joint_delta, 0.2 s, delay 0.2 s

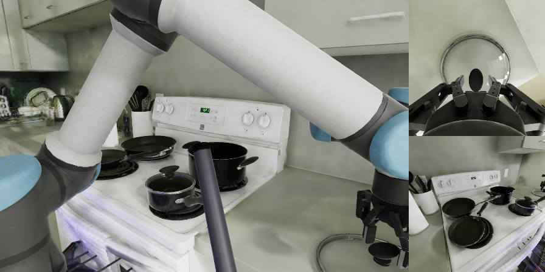R joints -239 -55 88 -123 -90 -23, 461 -510 56, 0 0 -100, -59 -81 1, 62. Camera -76 -496 378, 75 61 -24, 63 -78 0

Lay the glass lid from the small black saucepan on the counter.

R498482486534504497501
